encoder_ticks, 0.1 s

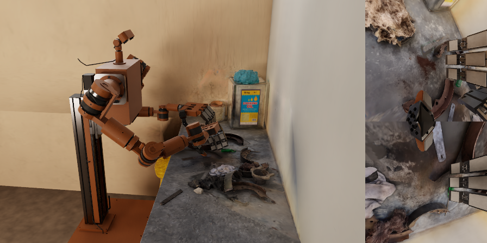R joints 146 -84 -140 -63 -69 -44 87, 493 28 49, 22 -24 -95, -86 -50 -7, 73, tips -132 -44 138, -175 -128 132, -152 -157 130, -126 -181 117. L joints -57 -81 -96 124 -108 -25 -72, 408 263 88, 1 7 -100, 93 37 3, 71, tips -132 54 133, -163 133 128, -139 162 127, -113 187 115. Camera 511 -1715 871, -9 93 -34, 99 10 0
3705,1087,455,1333,1265,1551,3042,73,-132,-44,138,-175,-128,132,-152,-157,130,-126,-181,117,1401,1124,952,3461,824,1766,1224,71,-132,54,133,-163,133,128,-139,162,127,-113,187,115

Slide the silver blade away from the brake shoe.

3708,1079,464,1370,1295,1525,2997,72,-132,-44,139,-175,-128,132,-152,-157,129,-126,-182,117,1401,1124,952,3461,824,1766,1224,70,-132,54,133,-163,133,128,-140,163,127,-114,187,115
